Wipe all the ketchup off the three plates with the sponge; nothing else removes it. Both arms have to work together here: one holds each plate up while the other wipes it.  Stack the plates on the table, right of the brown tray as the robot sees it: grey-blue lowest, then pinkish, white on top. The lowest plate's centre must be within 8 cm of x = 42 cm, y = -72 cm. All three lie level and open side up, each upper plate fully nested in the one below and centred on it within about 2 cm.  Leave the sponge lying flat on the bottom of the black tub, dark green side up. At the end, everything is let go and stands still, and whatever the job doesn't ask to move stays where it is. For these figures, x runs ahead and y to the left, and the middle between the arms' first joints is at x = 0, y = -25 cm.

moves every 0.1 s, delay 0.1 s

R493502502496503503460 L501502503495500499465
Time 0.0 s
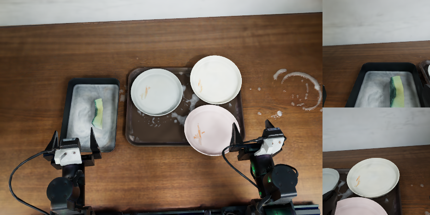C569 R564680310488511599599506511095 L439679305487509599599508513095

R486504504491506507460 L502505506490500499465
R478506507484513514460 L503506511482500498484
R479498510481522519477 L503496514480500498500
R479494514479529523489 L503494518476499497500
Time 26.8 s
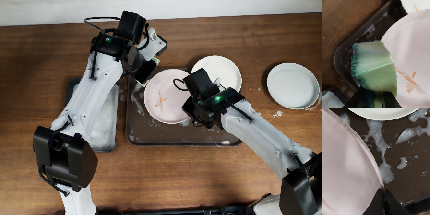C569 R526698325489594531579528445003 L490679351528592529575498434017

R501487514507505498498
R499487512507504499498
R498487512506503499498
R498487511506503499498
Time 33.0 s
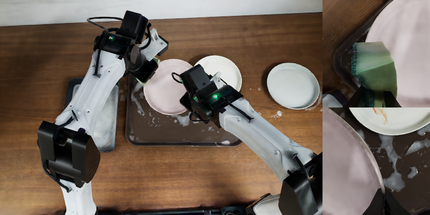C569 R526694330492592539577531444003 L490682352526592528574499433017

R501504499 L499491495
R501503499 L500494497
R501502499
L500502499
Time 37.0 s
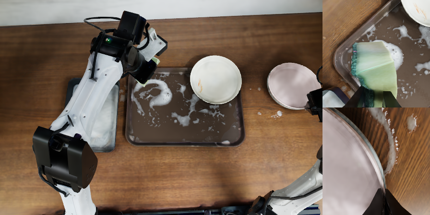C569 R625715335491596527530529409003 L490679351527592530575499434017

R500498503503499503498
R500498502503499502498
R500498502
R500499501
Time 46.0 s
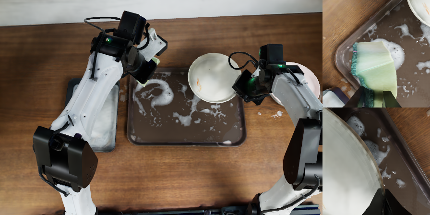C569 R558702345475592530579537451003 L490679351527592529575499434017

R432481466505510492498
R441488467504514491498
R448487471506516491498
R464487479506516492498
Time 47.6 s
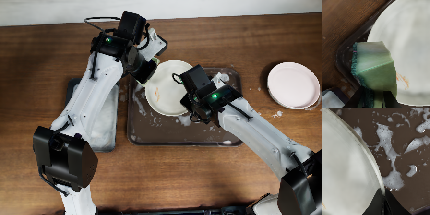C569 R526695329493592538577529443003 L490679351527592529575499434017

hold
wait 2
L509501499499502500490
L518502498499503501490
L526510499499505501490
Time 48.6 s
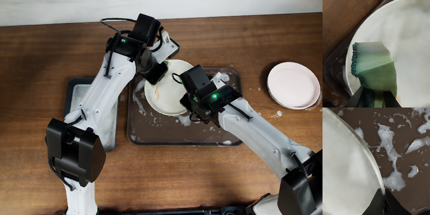C569 R526695330492592538577530443003 L499684353529591528570499429017

L502525500496499502490
L498524492495498503490
L497520486496499502490
L498517475497499502490
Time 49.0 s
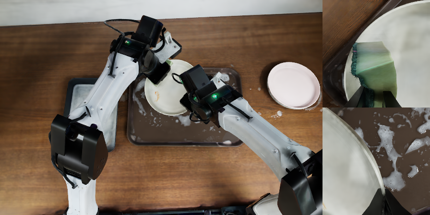C569 R526695330493592538577530443003 L500687354530591529570499429017

L498514465497499503490
L500512462496498503490
L506511462496498503490
L510508470496499501490
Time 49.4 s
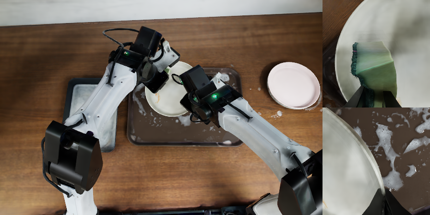C569 R527695329493592538578529444003 L499690349528591530571501429017

L510507473495499500490
R498500500 L509505488495499500490
R498500499 L507502500496499500490
R498500499 L506499513497499500490
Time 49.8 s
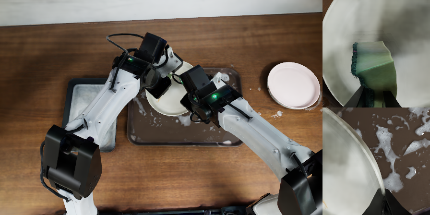C569 R526695330493592539577530444003 L500690345526592529571502430017

R499501498 L505500523497499499490
R500501497 L501500523
R498501496498497500498 L496500521
R496502495498496500498 L494502509
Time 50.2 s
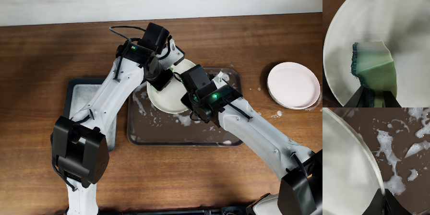C569 R527694331495591540575530441003 L501689351527593526572499430017

R496502496498496500498 L495506497
R498501496498497500498 L498509483
R498501497499497500498 L499510471
R497500500 L502506467
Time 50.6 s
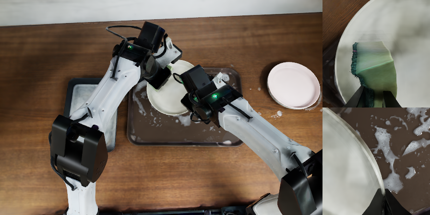C569 R527695329494592538577529442003 L500690351529592527571498430017

R498499502 L505506467
R501499503 L509506472
R502498504502504500498 L509506476496500500490
R503498505502504500498 L507504489496500499490
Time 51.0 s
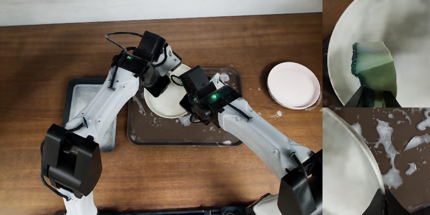C569 R526695328492593536579528445003 L500690346526592530571502430017

R502498504502503500498 L503503500496500499490
R502498503501503500498 L502501511497500499490
R503499501 L503501522497500499490
R503500499 L501502522
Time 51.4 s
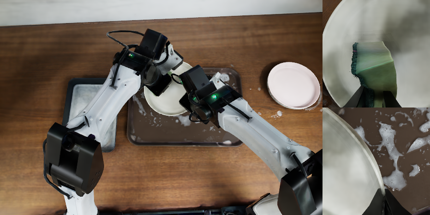C569 R526695330493592539576531443003 L501690348527593527571500430017

R502500499 L498501521
R500500498 L495492512
R499500498 L494483503
L485474497501499500490
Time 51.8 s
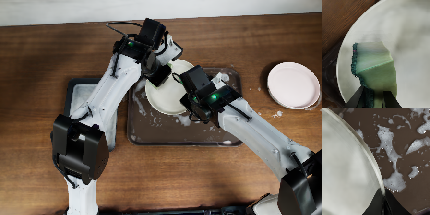C569 R526695330492592538576531442003 L500688352527593526571499430017

R502500501 L478467496502497498490
R503500501 L473472496503496498490
R504500501 L474471498506496497490
R503500501 L485476496506498497490
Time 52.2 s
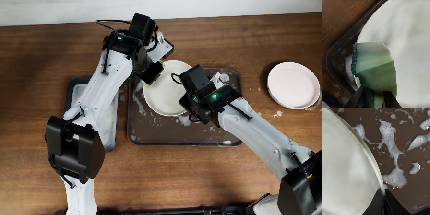C569 R525695329491592537577531444003 L493684352526593525574498433017

R503501501 L491486494503499498490
R503500501 L497494492
R503500501 L500495492
R502501501 L499494493
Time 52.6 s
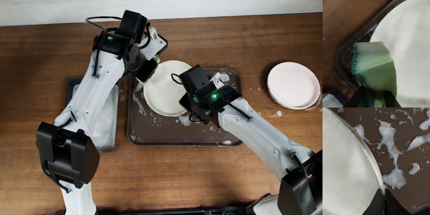C569 R525695329491592537577530444003 L490681353527592529575499434017

L499493493
L500493494
L500493497
L500496499
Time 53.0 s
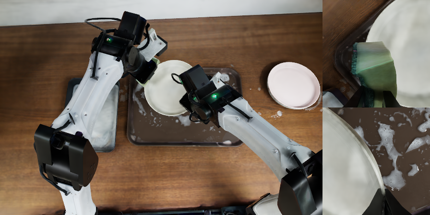C569 R526694329492592538577530443003 L490680351527592529575498434017

hold
hold
hold
R512501500500502500498 L491503497500497505490
R523502501499503501498 L483504494500494509490
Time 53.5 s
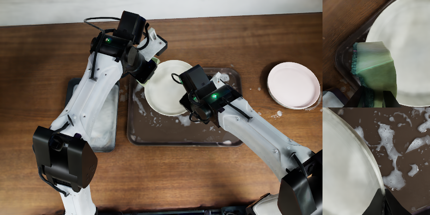C569 R526694330492592538577530443003 L490680351528592529575498434017

R545503501498506503498 L467506489500487517490
R559505499497508504498 L455506486500481523490
R567505498497508506498 L444508483500476529490
R566506497497507507498 L438509483501473532490
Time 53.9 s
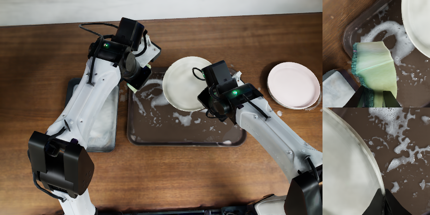C569 R542695332496592538569530434003 L481682346512595529580508441017

R566507496496505508498 L434510482502472535490
R565508496496504508498 L432508481503471536490
R563508496496504509498 L431506481503471537490
R562509495496503509498 L431503482504471537490
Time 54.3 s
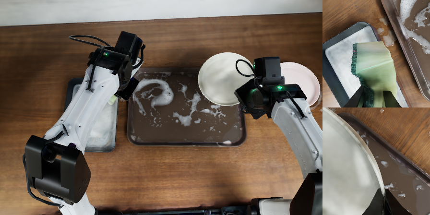C569 R569695334497593537557532424003 L463687339475594524586533460017

R560510498496503510498 L432502483505471538490
R561509503496503510498 L431503483505471539490
R561506506498504510498 L434513484504473538490
R563505508499504509498 L438524486504475536490
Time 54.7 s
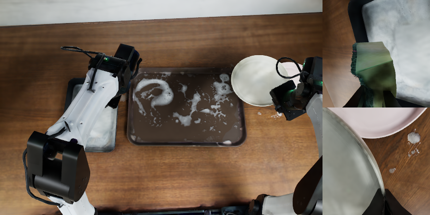C569 R597698332496595531543530415003 L442688331437577511576564485017

R562507508499504509498 L455534491503482528490
R562509508500505509498 L469539495503488522490
R550520507500503509498 L483540500503494515490
R538530506501502508498 L489541501502497511490
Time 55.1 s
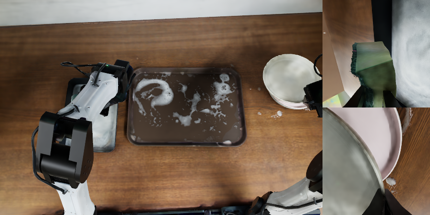C569 R621700334494595530531530410003 L432701327423564501564577496017

R516533504501499507498 L491533500500499509490
R503532504502498506498 L491527499499499508490
R495525504502497505498 L492520499499500508490
R490526499500498506498 L492518499499500508490
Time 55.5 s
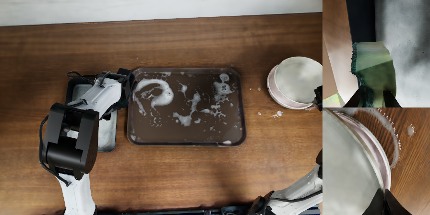C569 R628706336494595531530531410003 L432709327423563501563577498017

R488524496499498507498 L492513498498500508490
R488520496499498507498 L493509498498500508490
R489515497499498507498 L493506499498500507490
R490514498499498507498 L493505500499500507490
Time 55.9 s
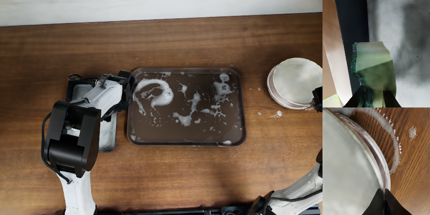C569 R628709336494595531531531410003 L432712327422563501563578497017

R490514498499499507498 L493505500499500507490
R490513498500499507498 L493505499499500507490
R491510497500499505498 L494504499499499506490
R494506498500499504498 L496501500500499504490
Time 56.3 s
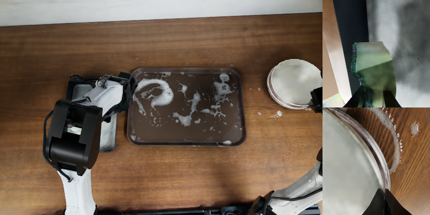C569 R626711336491595530530531410003 L431713327420560501560580496017

R498503499 L498500502
L499498502
L500499502
hold
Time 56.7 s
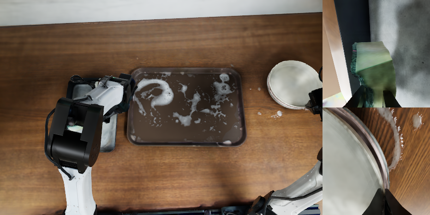C569 R625713335488595530530533410003 L430713327418558500558582498017

hold
L501500502
L501499502
L501499502
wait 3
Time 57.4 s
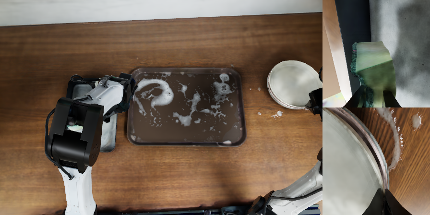C569 R625713335488595530530533410003 L430713327418558501558582498017

hold
hold
R501500500500500499530 L501500499500500500526
R501500500500500499530 L501500499500500500526
R501500500500500499518 L501501500500500500519
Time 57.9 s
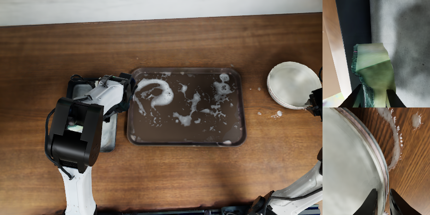C569 R625713335488595530530532410022 L430713327418558501558582498032

hold
hold
hold
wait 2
R500493501 L506495500
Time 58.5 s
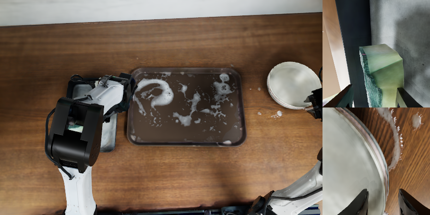C569 R625713335488595530530533410031 L430713327418558500557582498042

R499485502 L512489500
R501472498 L517485500
R505459497 L522483502
R510446490503500497500 L523474501503500493500
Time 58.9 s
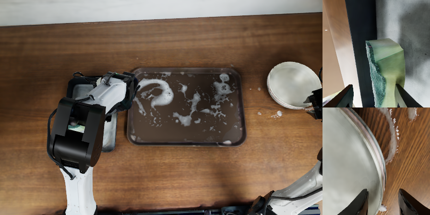C569 R624711333485595527529530409031 L432709327417556499556583496042

R515435484505500496500 L523465501503499489500
R515440487506500495500 L519452500503499482500
R512451492507499494500 L518439503506499476500
R505469498505498496500 L515445503505500478500
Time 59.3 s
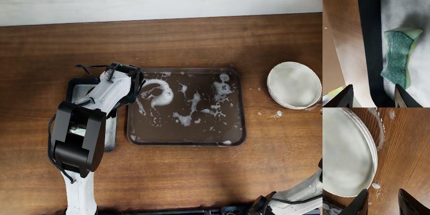C569 R628697328486595527528530409031 L438699327422563497563577495042

R501479500504499498500 L512459500502501481500
R501483502504499498500 L506482497499501488500
R501484502504500498500 L504493496499502492500
R500484502504500498500 L502494497500502495500
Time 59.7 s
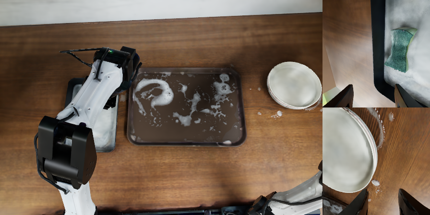C569 R628694327487595527529530409031 L441688328433574499574567498042

R500484502504500498500 L501492497501501496500
R500485503503500498500 L501492498501501496500
R500489503 L500491498501501497500
R500495502 L500492498502501498500
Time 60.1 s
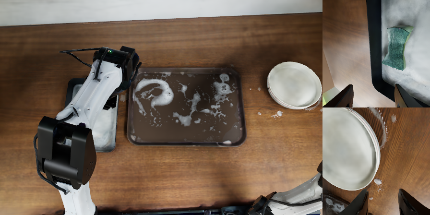C569 R629690327489595530530532410031 L442688328435576499576565497042

L500494499
L500498499
hold
L500502499
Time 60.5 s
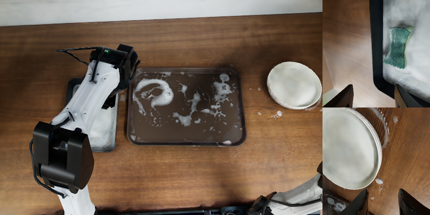C569 R628690327489595530530532410031 L442686328436577501577564498042

L499502499
L499502499
L499502499
L499502499
L499502499
L499502499
L500502499
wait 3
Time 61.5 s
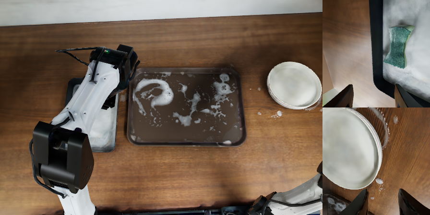C569 R628690327489595530530532410031 L442686328436577500577564498042

hold
hold
hold
hold
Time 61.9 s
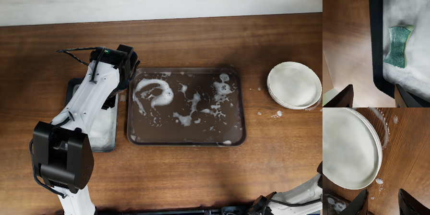C569 R628690327489595530530532410031 L442686328436577500577564498042

hold
hold
hold
hold
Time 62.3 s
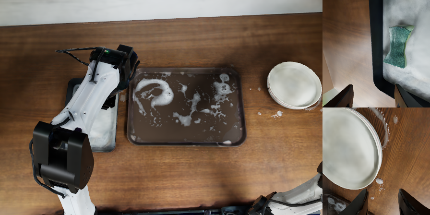C569 R628690327489595530530532410031 L442686328436577500577564498042

hold
hold
hold
hold
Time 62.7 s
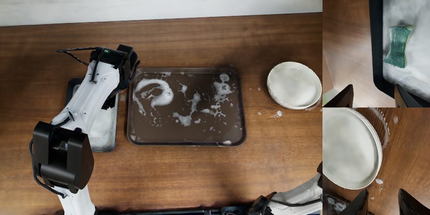C569 R628690327489595530530532410031 L442686328436577500577564498042

done
